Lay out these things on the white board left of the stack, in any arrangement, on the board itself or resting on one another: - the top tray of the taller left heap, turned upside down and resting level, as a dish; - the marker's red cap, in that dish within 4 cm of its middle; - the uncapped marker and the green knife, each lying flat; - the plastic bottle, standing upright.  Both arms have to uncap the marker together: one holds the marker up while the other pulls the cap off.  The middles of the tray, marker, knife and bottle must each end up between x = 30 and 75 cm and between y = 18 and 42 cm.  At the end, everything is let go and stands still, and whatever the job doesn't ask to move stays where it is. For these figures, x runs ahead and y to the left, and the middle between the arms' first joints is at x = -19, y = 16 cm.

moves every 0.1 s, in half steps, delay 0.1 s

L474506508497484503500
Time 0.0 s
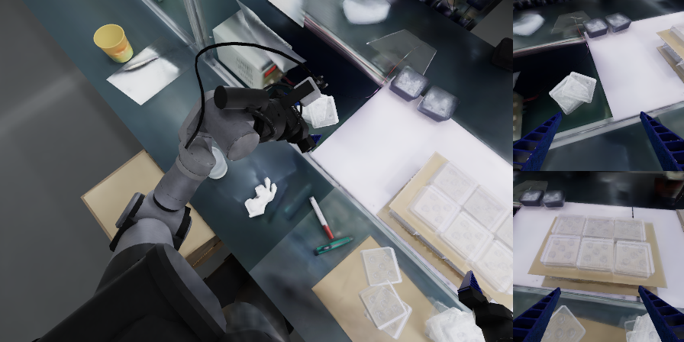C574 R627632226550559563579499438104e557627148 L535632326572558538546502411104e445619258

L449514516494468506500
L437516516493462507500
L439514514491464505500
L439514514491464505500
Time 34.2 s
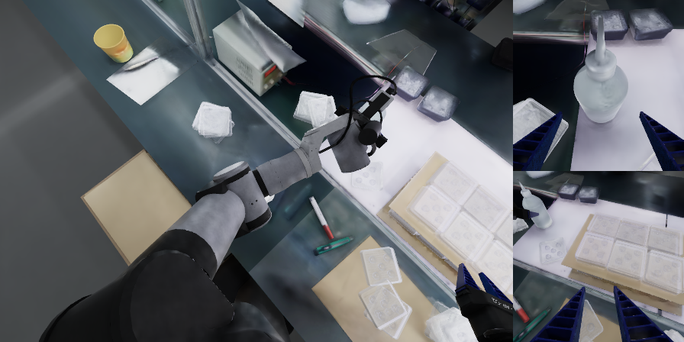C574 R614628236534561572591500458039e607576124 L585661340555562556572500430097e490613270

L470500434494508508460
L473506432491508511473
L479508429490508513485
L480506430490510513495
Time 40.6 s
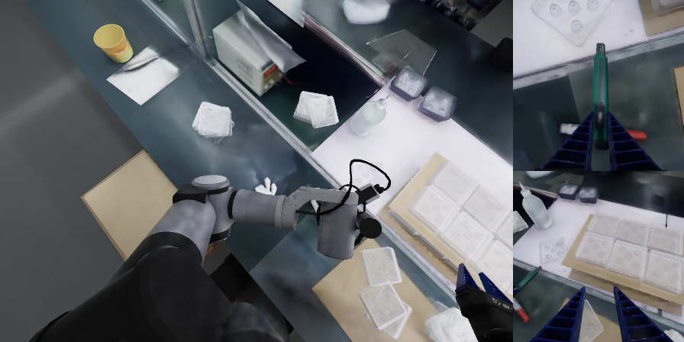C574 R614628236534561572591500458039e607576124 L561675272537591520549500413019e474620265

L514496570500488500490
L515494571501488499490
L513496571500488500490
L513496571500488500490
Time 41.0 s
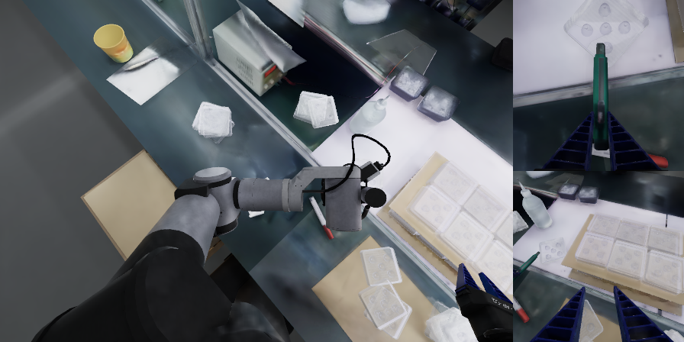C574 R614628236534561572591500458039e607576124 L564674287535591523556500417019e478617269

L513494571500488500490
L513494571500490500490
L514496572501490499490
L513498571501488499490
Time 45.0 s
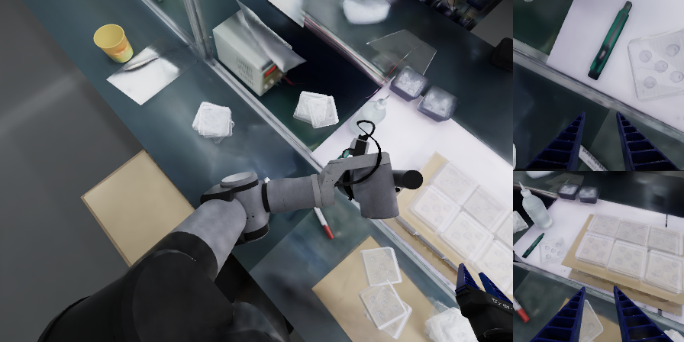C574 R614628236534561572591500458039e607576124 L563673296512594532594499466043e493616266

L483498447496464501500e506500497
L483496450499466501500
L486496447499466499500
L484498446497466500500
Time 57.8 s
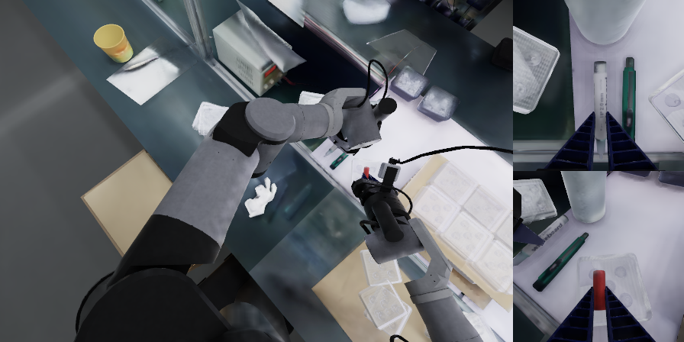C574 R588677301516564576598500480016e583602190 L568680327523595521567500426016e500585289

R506520503 L500518503
R504516502 L499514501
R501510501 L500510500
R501508501 L499510499
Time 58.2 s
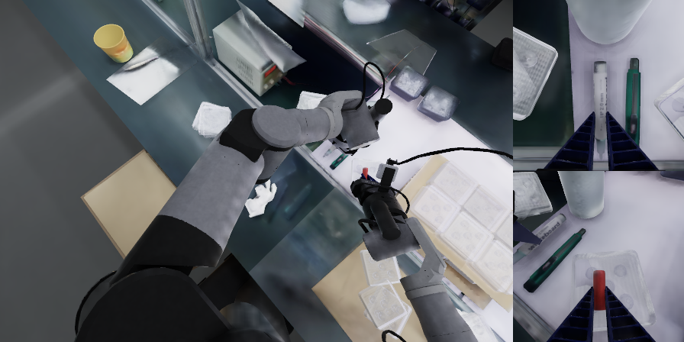C574 R589681302516564575598500479016e580602192 L568683328523595521568500426016e502587287

R501510501 L500510497
R500514500 L500510497
R500514500 L500510497
R500508500e498492510 L500508497
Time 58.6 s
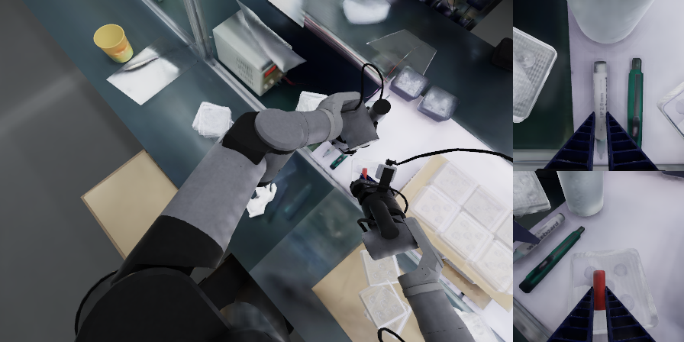C574 R589683302516564575598500479016e579602193 L568684328523595521568500426016e503587286

R501504499e503492506 L499506499
L500502497
L499502496
L499502496
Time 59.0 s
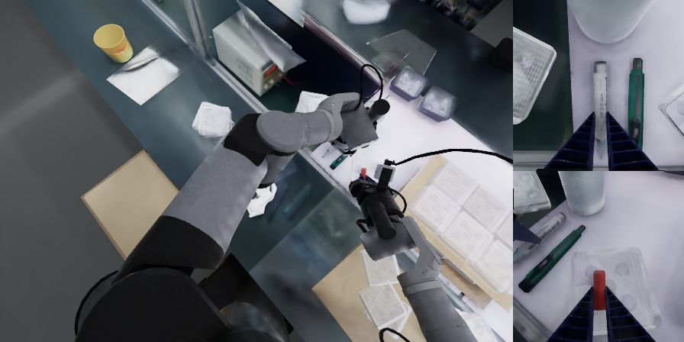C574 R589683302516564575598500480016e578602194 L568685328523595521568500427016e503588285

L497504500
L499502499
hold
hold
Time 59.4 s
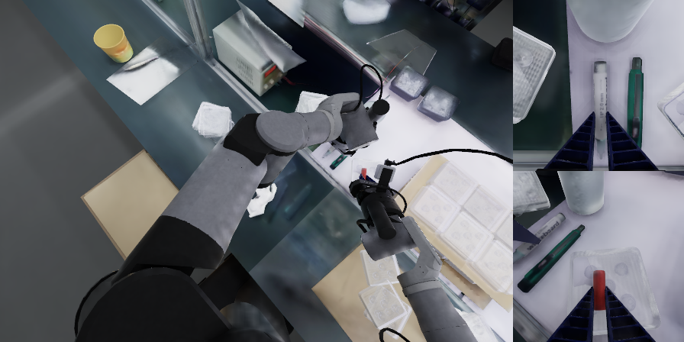C574 R589683302516564575598500479016e578602194 L568685328523595521568500427016e503588285

hold
hold
R500500500500500500514 L500502500500500500514
R500500500500500500514 L500502500500500500514
R500500500500500500511 L500500500500500500512
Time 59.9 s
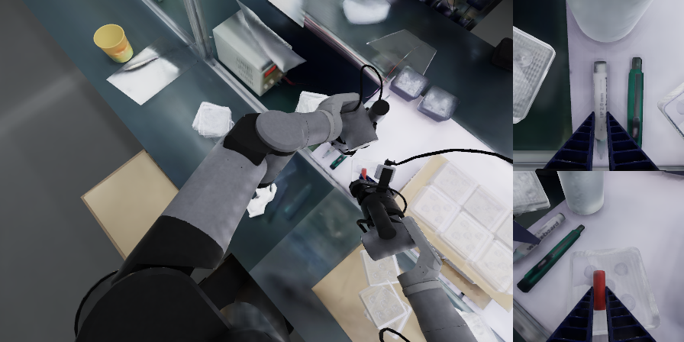C574 R589684302516564575598500479016e578602194 L568685328523595521568500427017e503588285

hold
hold
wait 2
R499460490 L493462496
R498418480 L486426491
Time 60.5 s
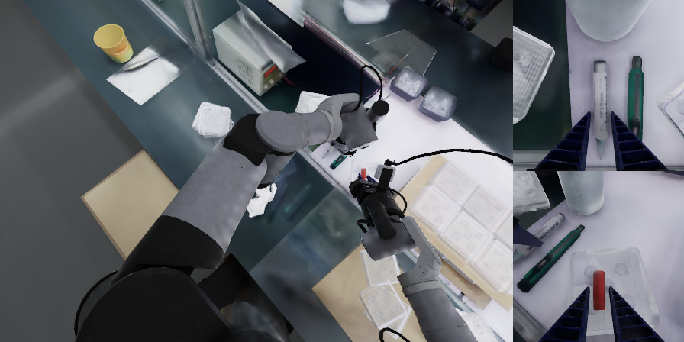C574 R589683302516564575598500479027e578602194 L568685328523595521568500426028e503588285

R489400463 L475412488
R478408449 L466418479
R482420432 L451424483
R480422430 L449426482
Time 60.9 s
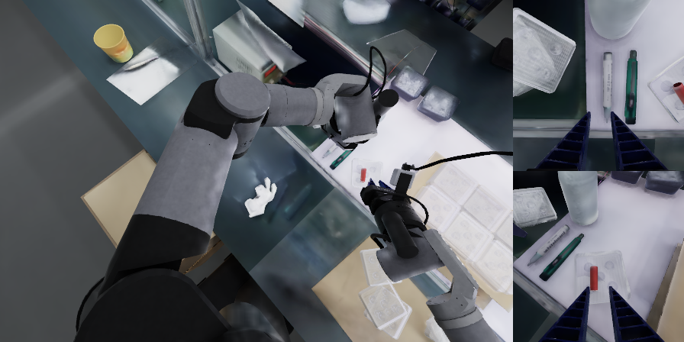C574 R590667294517564575598499478027e593598183 L562669327522595521569500428028e490578295

R482422429 L448428483
R482422429 L448428483e430464514
R487452460e516496462 L471456489e459484506
R492484489e499508487 L493488493
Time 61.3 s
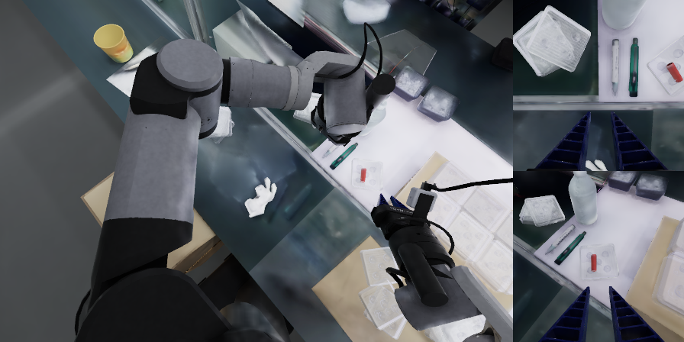C574 R588652279517564575598500479027e603592170 L551654324523595521568500427028e475568299

R496500498 L499502496
hold
hold
hold
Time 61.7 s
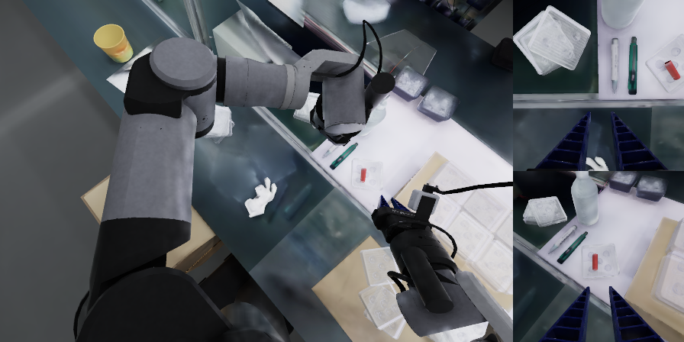C574 R587650278516564575598500479027e603593168 L550652323523595521568499427028e474568300

hold
hold
hold
hold
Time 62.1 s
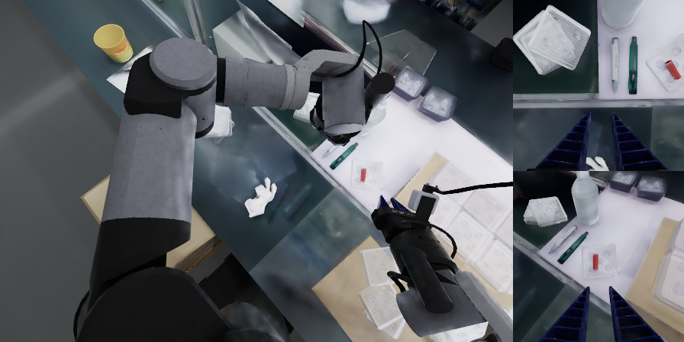C574 R587650278516564575598500479027e603593168 L550652323523595521568500427028e474568300

hold
hold
hold
hold
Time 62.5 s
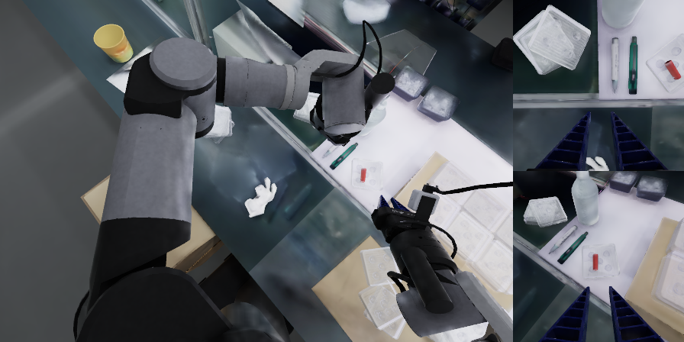C574 R587650278516564575598500479027e603593168 L550652323523595521568500427028e474568300

hold
hold
hold
hold
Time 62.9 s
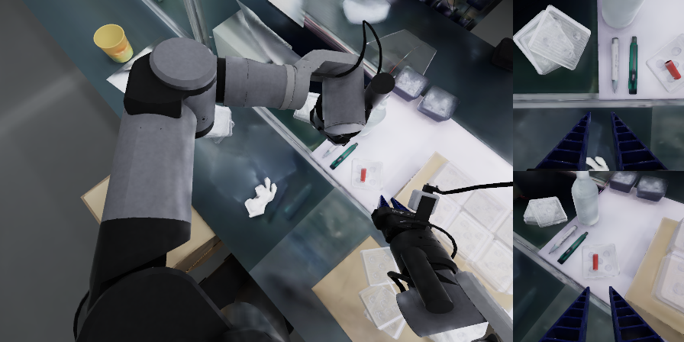C574 R587650278516564575598500479027e603593168 L550652323523595521568500427028e474568300

done
